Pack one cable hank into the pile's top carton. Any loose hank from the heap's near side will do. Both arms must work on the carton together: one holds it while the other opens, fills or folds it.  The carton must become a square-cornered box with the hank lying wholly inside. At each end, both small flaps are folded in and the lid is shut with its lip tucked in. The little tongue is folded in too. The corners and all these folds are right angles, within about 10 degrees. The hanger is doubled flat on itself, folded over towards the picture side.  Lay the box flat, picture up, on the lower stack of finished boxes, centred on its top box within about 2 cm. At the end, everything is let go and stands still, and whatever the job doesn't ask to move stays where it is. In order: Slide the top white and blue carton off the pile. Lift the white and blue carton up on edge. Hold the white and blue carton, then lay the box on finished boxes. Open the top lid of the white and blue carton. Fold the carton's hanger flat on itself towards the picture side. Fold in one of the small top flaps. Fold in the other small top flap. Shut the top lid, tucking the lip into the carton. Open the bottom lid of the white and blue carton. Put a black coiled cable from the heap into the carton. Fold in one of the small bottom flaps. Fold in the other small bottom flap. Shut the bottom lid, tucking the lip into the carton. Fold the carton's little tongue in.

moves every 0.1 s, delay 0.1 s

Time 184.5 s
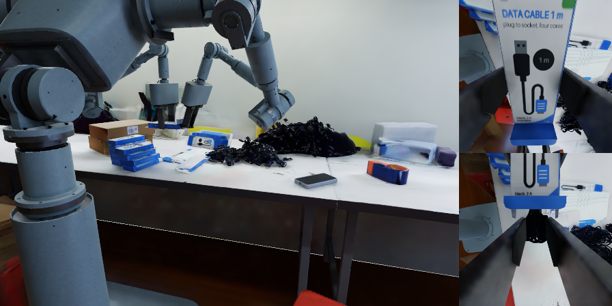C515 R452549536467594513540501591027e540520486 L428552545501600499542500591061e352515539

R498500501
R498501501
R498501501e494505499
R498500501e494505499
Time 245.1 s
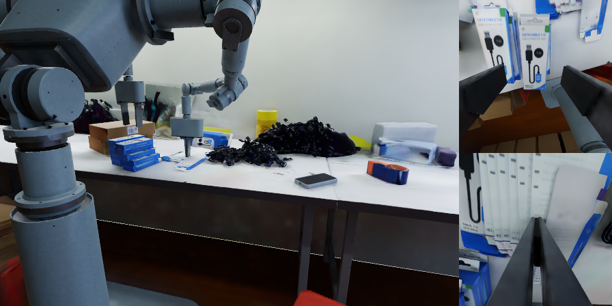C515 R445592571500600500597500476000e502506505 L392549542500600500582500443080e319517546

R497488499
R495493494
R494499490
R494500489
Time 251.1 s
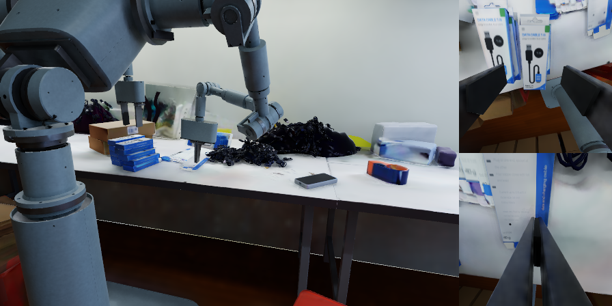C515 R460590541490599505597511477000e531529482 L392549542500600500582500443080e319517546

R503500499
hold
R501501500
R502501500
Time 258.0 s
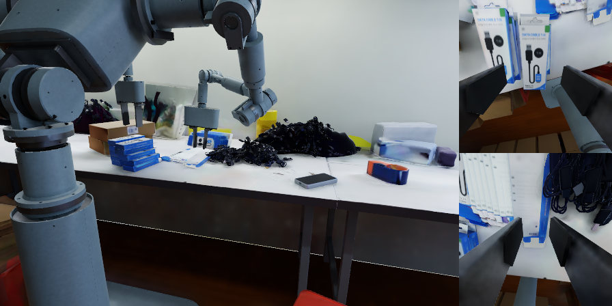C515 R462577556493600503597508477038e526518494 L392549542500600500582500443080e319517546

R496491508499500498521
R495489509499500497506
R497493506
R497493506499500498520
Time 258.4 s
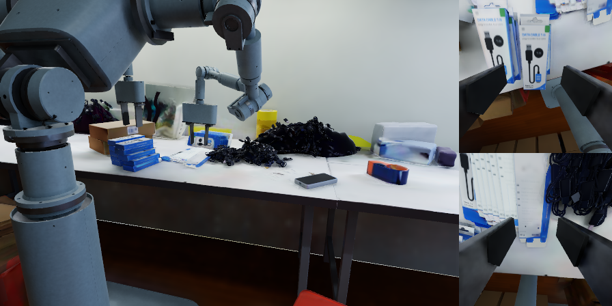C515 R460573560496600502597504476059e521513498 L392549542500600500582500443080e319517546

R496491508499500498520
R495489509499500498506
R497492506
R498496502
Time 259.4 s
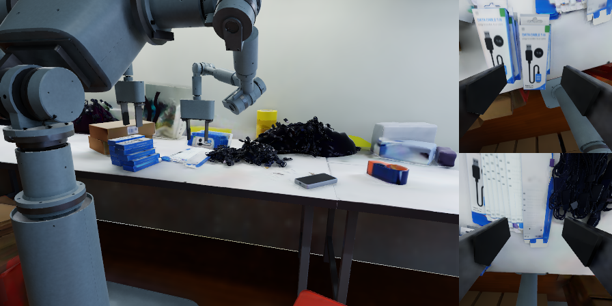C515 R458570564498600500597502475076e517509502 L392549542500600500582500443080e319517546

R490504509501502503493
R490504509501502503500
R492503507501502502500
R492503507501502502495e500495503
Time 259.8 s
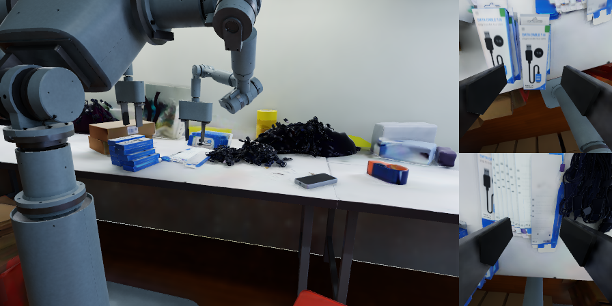C515 R454572568495600502596506473069e515509502 L392549542500600500582500443080e319517546

R491504509501503503495e500494503
R492505509501503503493
R491505509501502503493
R490504509501502503494
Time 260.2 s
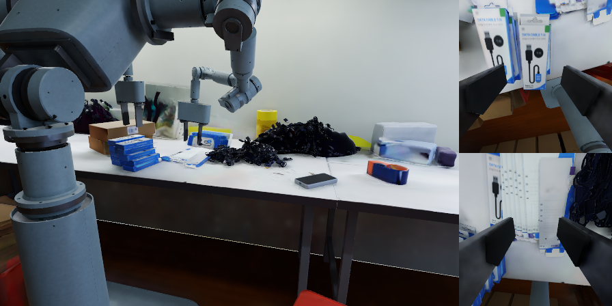C515 R451574571491599504595510469060e514508503 L392549542500600500582500443080e319517546

R492503507
R492503507501502502493
R491504508501503503493
R491505508501503503493e498495503
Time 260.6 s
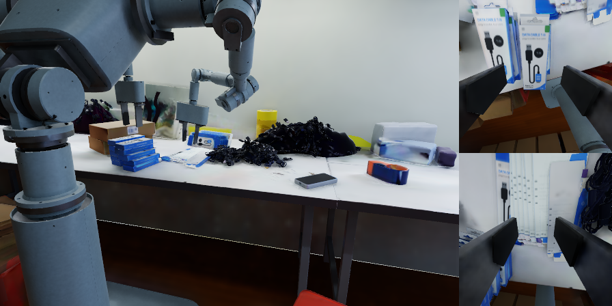C515 R447575575487599506593514466051e511508504 L392549542500600500582500443080e319517546

R491505509501503503493e498494504
R492504510501502502500
R493503507501502502500
R491503507501502502495
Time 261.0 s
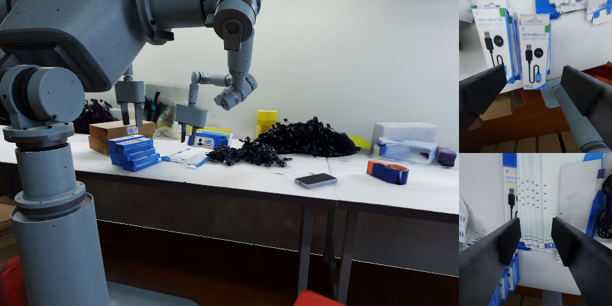C515 R443577579483598509591519463044e509506505 L392549542500600500582500443080e319517546

R491504508501502503495
R490504509501502503493
R490505509501503503493
R490504509501503503495
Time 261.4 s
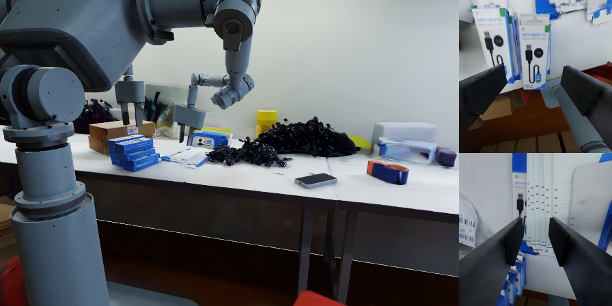C515 R439579584479597512589523460034e507506505 L392549542500600500582500443080e319517546

R493503506e498493504
R492503506501502502493e498492504
R492504509501502503495
R491505509501502503493
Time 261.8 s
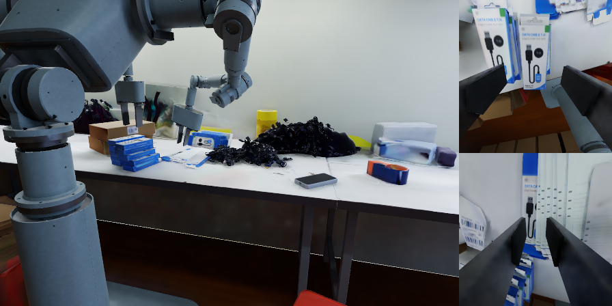C515 R436581586477596513587527458027e505504506 L392549542500600500582500443080e319517546

R490504509501503502493
R490504509501503503495
R492503507501502502500
R493503506500502502493
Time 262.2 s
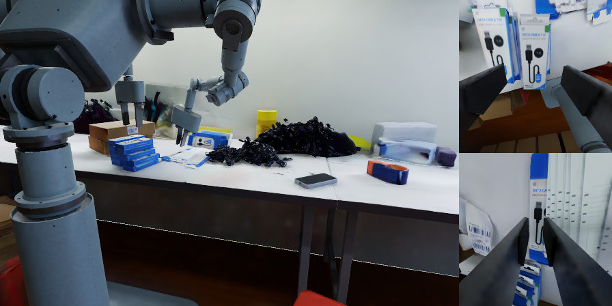C515 R433583590474595516584531455020e502504506 L392549542500600500582500443080e319517546

R490504508501502503495
R490504509501502503494
R491504509501502503494e494490505
R491503509501502502500e494489505
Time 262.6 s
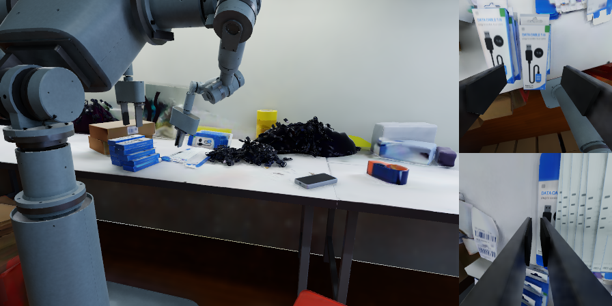C515 R429585594470594518581535453009e498502507 L392549542500600500582500443080e319517546

R494504507501502501500
R492503506501502502495
R494505505500501502495
R494504505500501502500
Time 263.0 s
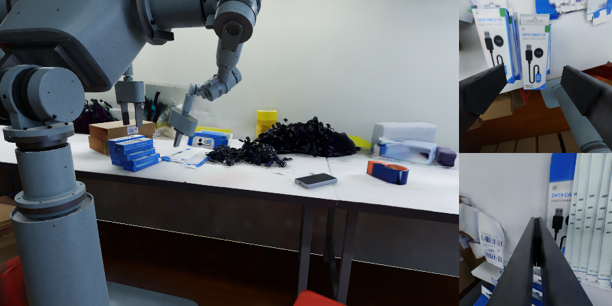C515 R426586597468593521578538451000e496499508 L392549542500600500582500443080e319517546

R494503504
R495504504501501501500
R496503504501502502500
R497502502
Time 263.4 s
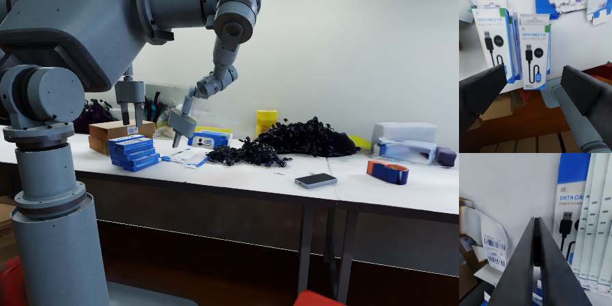C515 R424588600466591523577541450000e492497509 L392549542500600500582500443080e319517546

R499503500e499493503
R500504500e499493503
R501505500
R500505500
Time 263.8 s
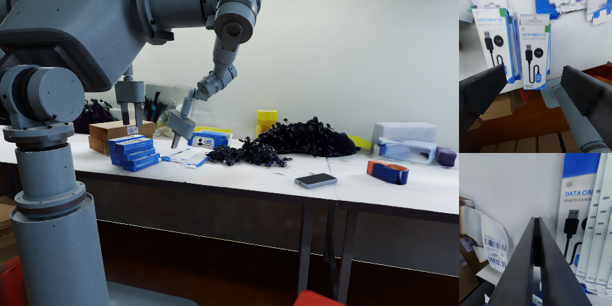C515 R423589600466591523576541449000e492496509 L392549542500600500582500443080e319517546

R500504500
R499503499
R500502500
R500502500
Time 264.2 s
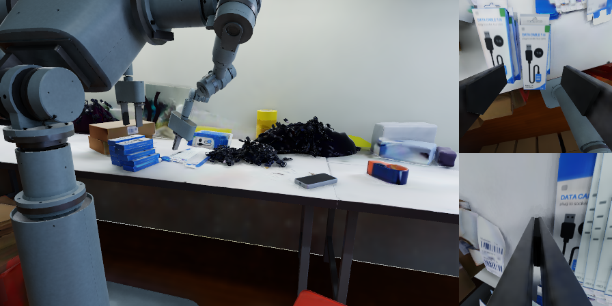C515 R424591600466591523576541449000e491496509 L392549542500600500582500443080e319517546

R500502500
R499502500
R499503499
R499502500
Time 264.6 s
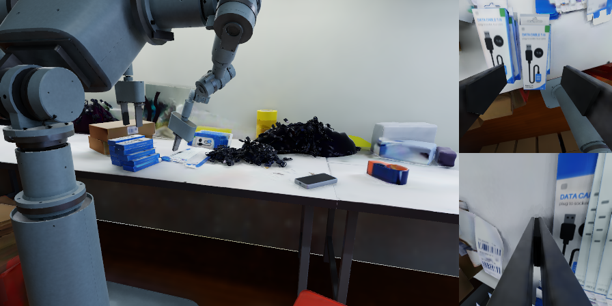C515 R424592600466591523576541449000e491496509 L392549542500600500582500443080e319517546

R500502500
R500503499
R500502500
R500502500
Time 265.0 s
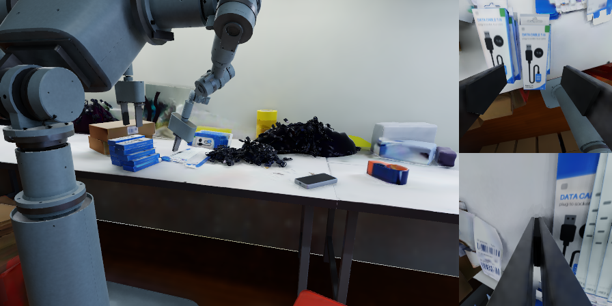C515 R424593600466591523576541449000e490496509 L392549542500600500582500443080e319517546

R499502500
R499502500
R500502500
hold
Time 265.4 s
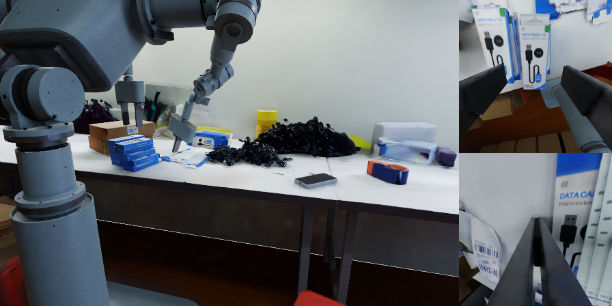C515 R424594600466591523576541449000e489495509 L392549542500600500582500443080e319517546

hold
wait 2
R502500498
R503500497
R503499499e507504500
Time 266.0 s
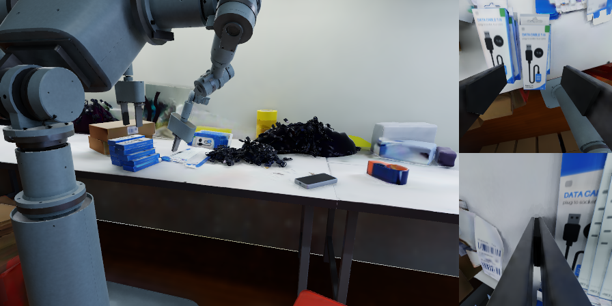C515 R423593600465591523576542450000e490496509 L392549542500600500582500443080e319517546

R504500498
R504500498
R504501498
R502501499
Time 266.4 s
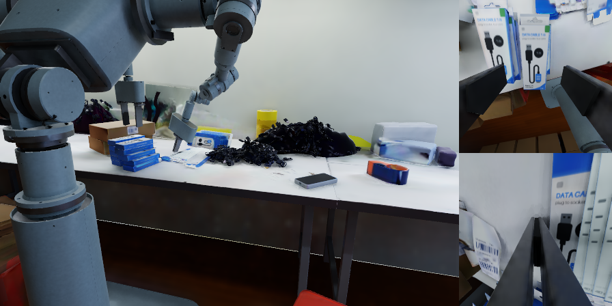C515 R425593599465591523576542450000e494499509 L392549542500600500582500443080e319517546

R502500499
R502500498
R502501498
R502501499
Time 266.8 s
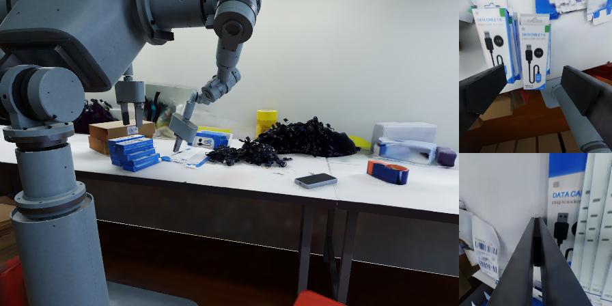C515 R425593598465591523576542450000e495500508 L392549542500600500582500443080e319517546

R502500499
R502500498
R502500498
R502500498
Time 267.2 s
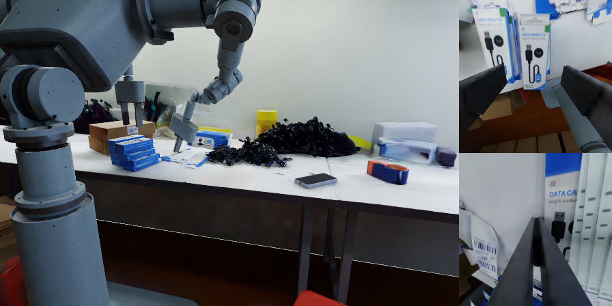C515 R426593597465591523576542450000e497501508 L392549542500600500582500443080e319517546

hold
R501501499
R502501499e499505497
R502500499
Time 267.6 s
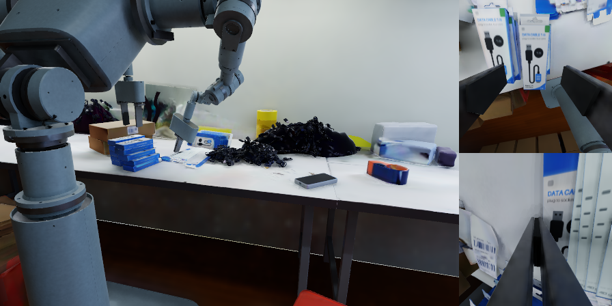C515 R426593597466591523576541450000e498502507 L392549542500600500582500443080e319517546

R501500498
R501501498
hold
hold
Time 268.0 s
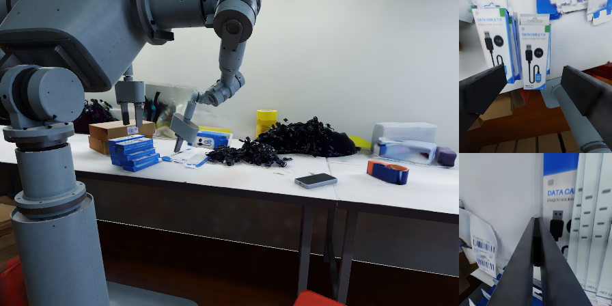C515 R427593596465591523576542450000e499504507 L392549542500600500582500443080e319517546

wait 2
R501500500
R502500499
R502500498
R502501498
R502501499
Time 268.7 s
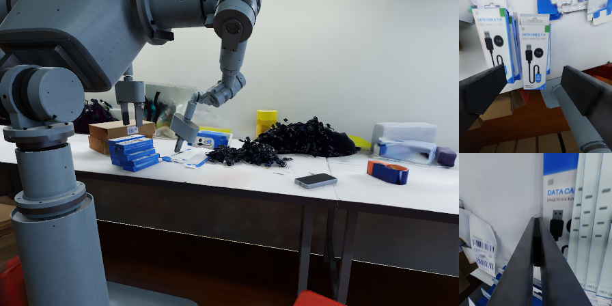C515 R427593596465591523576542450000e500504506 L392549542500600500582500443080e319517546

R502501499
R502500498
R502500498
R502501498
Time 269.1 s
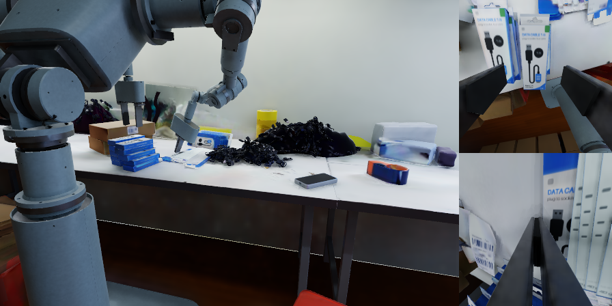C515 R428593595465591523576542450000e501505506 L392549542500600500582500443080e319517546

R502501499
hold
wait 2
R498495501
R497490502
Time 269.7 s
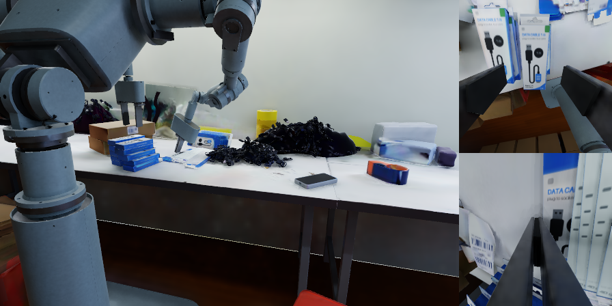C515 R428593595465591523576542450000e502505506 L392549542500600500582500443080e319517546

R499487501500500500508
R501486500500500500508
R502486499500499500505
R502488499
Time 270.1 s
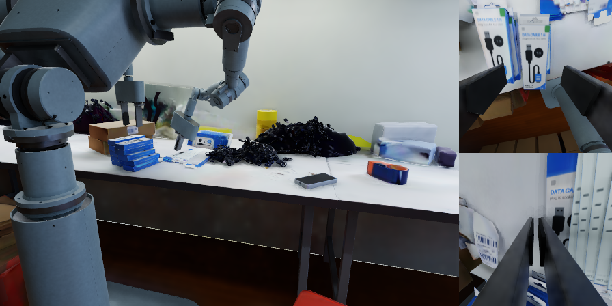C515 R428589594466591522576541450006e503505506 L392549542500600500582500443080e319517546

R504488499500500499508
R505487498500500499508e506504498
R504487497e506505497
R503487497500499500500
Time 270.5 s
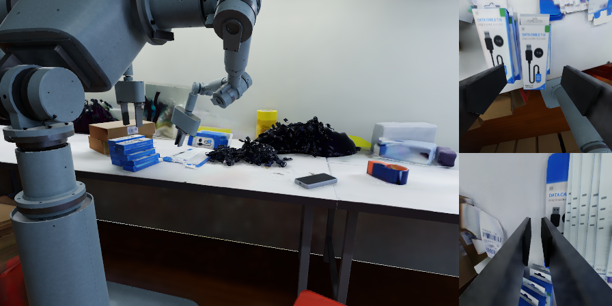C515 R430583594467592522577540450014e506504506 L392549542500600500582500443080e319517546

R503492498
R505494496500498499515
R507493492499496497515
R507491492499496497500
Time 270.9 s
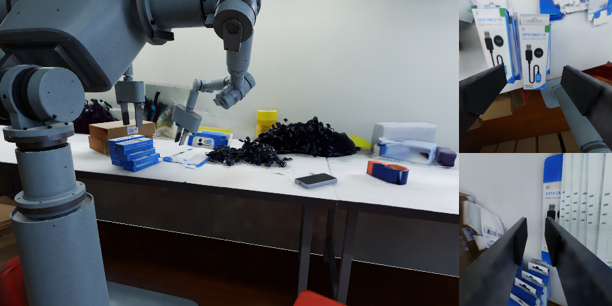C515 R432580591467592520579538451027e508505506 L392549542500600500582500443080e319517546

R507491492499496497500
R507493493499496497500
R507493493499496498517e503503498
R507493491499496497517e503505497
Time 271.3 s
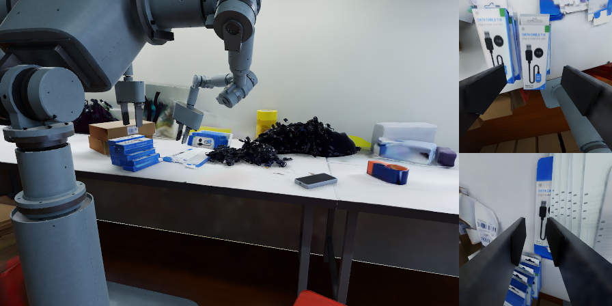C515 R435577588471594516583534456035e511503506 L392549542500600500582500443080e319517546

R507492491500496497500
R507493491499495497500
R509494491499495497500
R505496495500497498500
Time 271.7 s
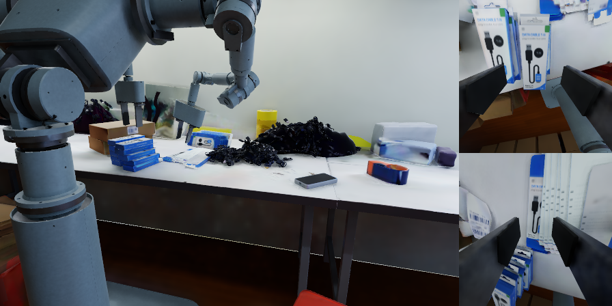C515 R439574583474596512588528461046e512504506 L392549542500600500582500443080e319517546

R505496495499497498517
R506494492499496497517
R506493492499497497500e501503499
R507495493499497498500e500504498
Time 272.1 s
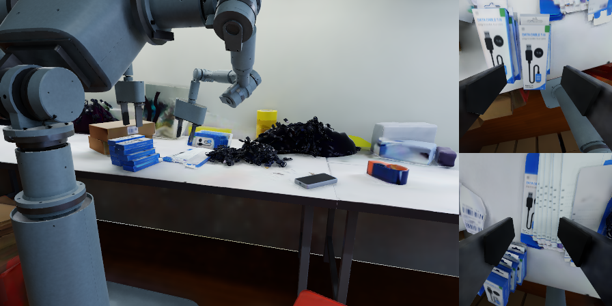C515 R442572580478597510591524465063e514503506 L392549542500600500582500443080e319517546

R505495494499497498500
R505496494499497498500
R503496496500497499500
R503496496500498499517
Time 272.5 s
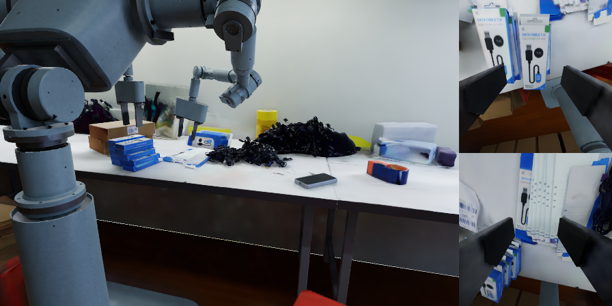C515 R443571577480598508592522468063e514503506 L392549542500600500582500443080e319517546

R504497496499498498517
R503497497500498498500
R502497497500498499500e499504498
R502497496e498505498
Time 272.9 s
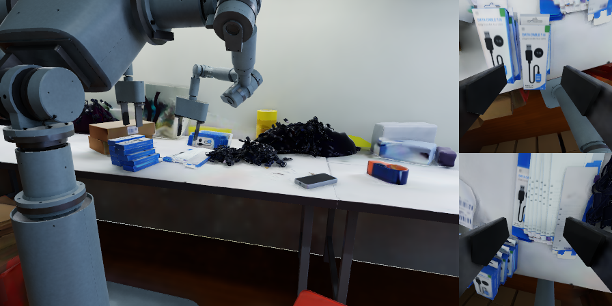C515 R446569576483598506594518471080e515503506 L392549542500600500582500443080e319517546

R501497496500498499500
R502498497
R502498498499499499500
R501498498
